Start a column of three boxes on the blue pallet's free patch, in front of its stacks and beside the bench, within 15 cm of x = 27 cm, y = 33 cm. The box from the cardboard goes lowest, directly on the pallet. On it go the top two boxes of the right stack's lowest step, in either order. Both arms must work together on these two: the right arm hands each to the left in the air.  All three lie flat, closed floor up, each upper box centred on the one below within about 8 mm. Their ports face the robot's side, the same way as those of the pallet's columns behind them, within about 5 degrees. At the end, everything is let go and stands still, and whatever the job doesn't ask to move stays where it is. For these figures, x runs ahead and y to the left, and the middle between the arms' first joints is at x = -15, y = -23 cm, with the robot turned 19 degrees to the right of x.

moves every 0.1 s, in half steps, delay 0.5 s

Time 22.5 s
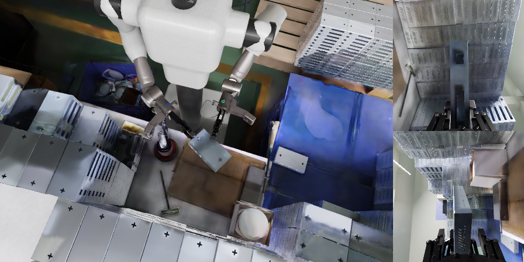C571 R491739324570500428500600500057e420705443 L512739319466499406498400502028e570684430

R392524538528538509500e532432569 L616530509512490489490
R389522535526540507500 L624532509514490489490
R391524537528538509500 L631534510514490489490
R391524535528538509500 L631534510514492489490
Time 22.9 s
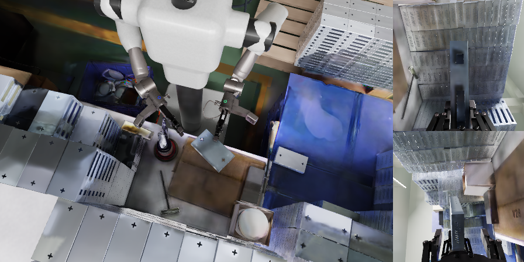C571 R474742331556511418497599511063e418697453 L519741319468501405498400499028e573681431

R390522533526540509500 L631534510514492489490
R390524533526540509500 L633534510514490489490
R399540516526538509500 L633534510514490491490
R406558501526538509500e556532483 L633534510516490489490
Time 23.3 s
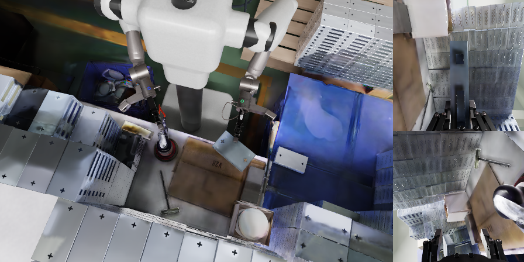C571 R451748337531531410497595532063e423685464 L544747321476512404492401489028e579674431

R423560485522536508500e549552468 L633534510516490489490e507494496
R436558478518532507500 L633534510514490489490e503502495
R461538479511520504500 L638532508514486489490
R476522482505512503500 L636532507514488491490
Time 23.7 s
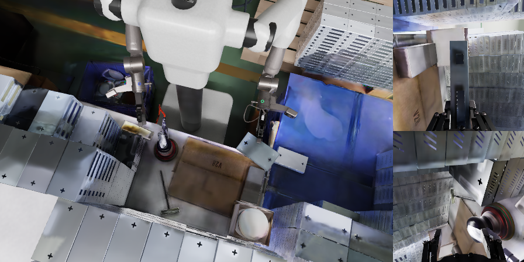C571 R429755343503551414502586551063e430681468 L570753322484523404488403479028e584669430

R488510490e480514490 L625544503514490489490
R497504496e469506498 L617556503516488489490
L575578497514488491490e498556470
L541596492513490491490e487574468
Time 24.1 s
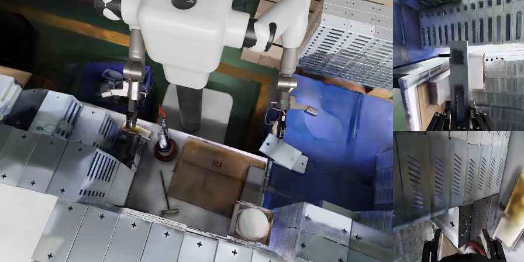C571 R416767341482563424511578562063e436688463 L597760324493534406484407467028e588668427

L514606487511488494490
L508606488511488494490
Re482500500 L502588489509492496490
Re480500500 L502572491509494496490
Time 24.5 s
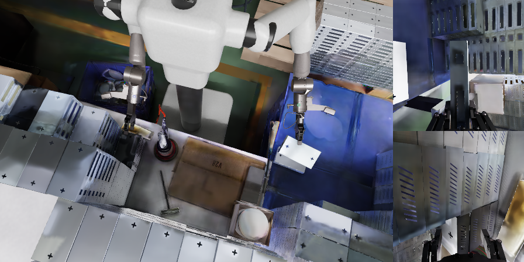C571 R415768340480563425512578562063e435690461 L619772325503544410479413456028e591674421

L503548493505496497490
L501532496504496497490
L502516500
L498506502
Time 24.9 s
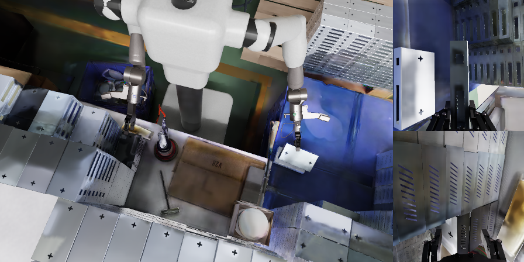C571 R414768340480563425512578562063e434690461 L621791323511551415479417448028e588686414

L499504504
L498504502
L501504504
L501504504
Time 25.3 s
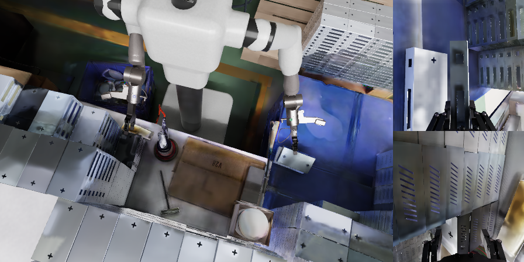C571 R415768340480563425512578562063e432690461 L622798322514553416479419445028e586692410

hold
hold
hold
hold
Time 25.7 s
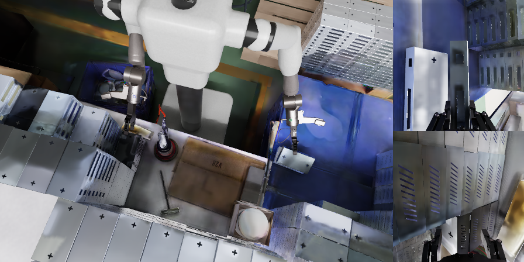C571 R415768340480563425512578562063e432690461 L622798322515553416479419445028e586692410

R496504493 L500504500
R495510485 L498510500
R492516481 L498514498
R492518481 L498518498
R495516487 L498512498
R496514491 L498508498
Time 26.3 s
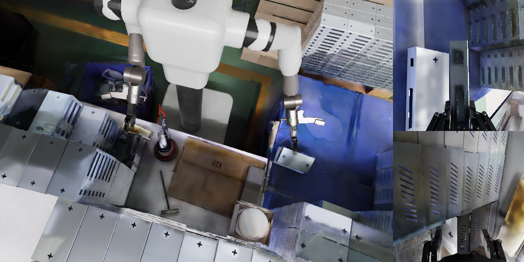C571 R414768340480563425512578562063e432691461 L622799322515553417479419445028e586693410

R499512496 L498500498498502502514
R500510498 L498496498498502502511
R500506502 L500498500500500500517
R501504506 L503500504500500500509
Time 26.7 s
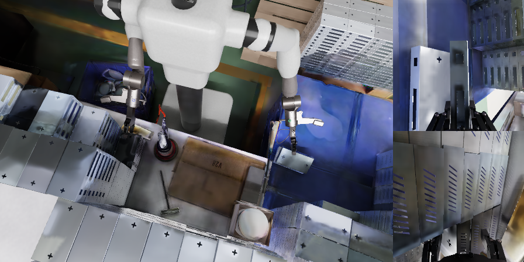C571 R413772336480563425512578562063e431694458 L622802322515553417479419445028e585694408

R502504510 L504504507500500500511
R503504514 L504508509502500500507
R503504516 L502510508502500500509
R501504516 L501510506500500500506
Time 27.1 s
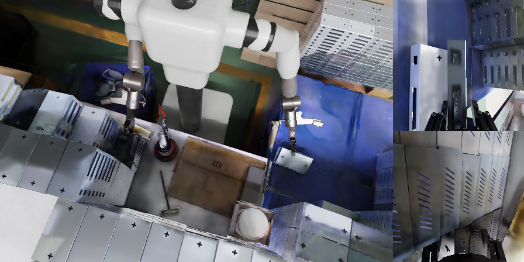C571 R413773336480562424511578561063e431695457 L621802322514553416479419446040e585695407

R503496514 L502512508500500500505
R502488512 L502514508
R504490511493500504500 L502514508
R502496512481500506500 L501514506
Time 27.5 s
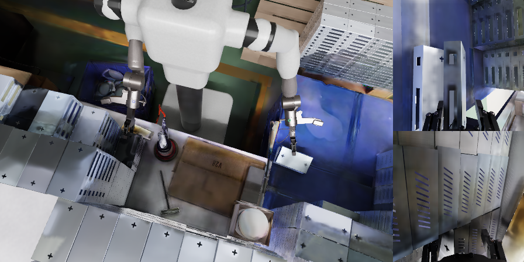C571 R413773337480562424511578561064e431694458 L622803323515553416479419445053e585696407

R508508521471500506500 L501514506
R511510522465500507500 L499510504
R513514526465500509490e505506495 L502506508
R513510524463498510490e503518485 L502504510
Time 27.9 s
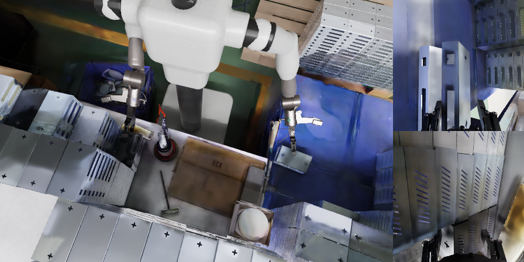C571 R413771338479559422511580558064e432693459 L623805325515553416478419445057e584697405

R513504516461496510489 L505502515
R511502514461498508494 L503500516
R510502508473500506500 L507498523
R507506505484500503500 L510498529
